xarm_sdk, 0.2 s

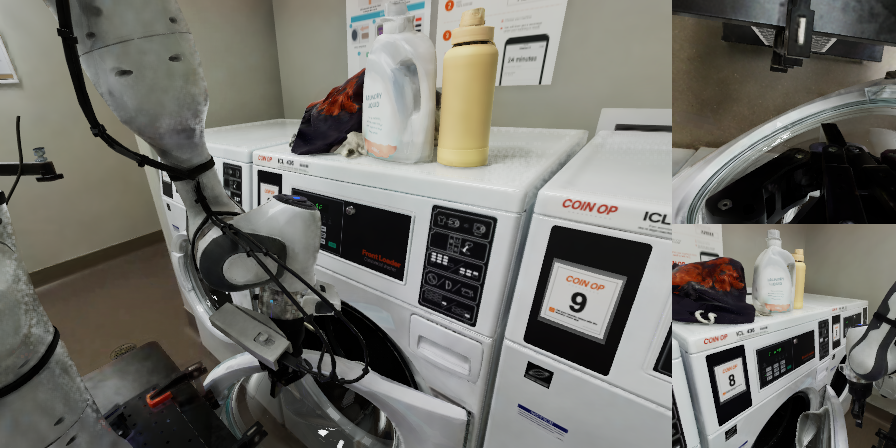R 278 -88 -327, -20 6 -98, -10 99 8, 0. Camera 55 -459 165, 67 62 -40, 66 -75 -5
arm.set_servo_cartesian([278.1, -88.2, -327.0, 175.2, -11.4, -173.5])
arm.set_gripper_position(0)

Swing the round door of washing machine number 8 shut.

arm.set_servo_cartesian([286.4, -89.8, -337.9, 175.2, -10.5, -173.2])
